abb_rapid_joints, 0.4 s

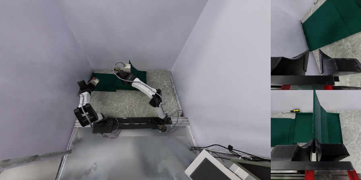R joints 54 122 127 -51 49 36, 395 53 274, 88 -7 -47, -6 -100 3, 9. L joints 28 74 47 -9 25 55, 354 439 173, 85 -4 -53, -36 -77 -52, 33. Camera -173 5 965, 51 -3 -86, -2 -100 3
T_ROB_R: MoveAbsJ [54.4,122.3,127.4,-51.2,48.6,36.0], vmax, fine, tool0;
T_ROB_R: g_MoveTo 8.9;
T_ROB_L: MoveAbsJ [27.6,74.0,47.0,-9.2,24.6,55.3], vmax, fine, tool0;
T_ROB_L: g_MoveTo 33.3;

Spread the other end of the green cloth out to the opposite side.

T_ROB_R: MoveAbsJ [50.1,113.4,126.5,-55.7,43.8,31.3], vmax, fine, tool0;
T_ROB_R: g_MoveTo 0.0;
T_ROB_L: g_MoveTo 34.2;
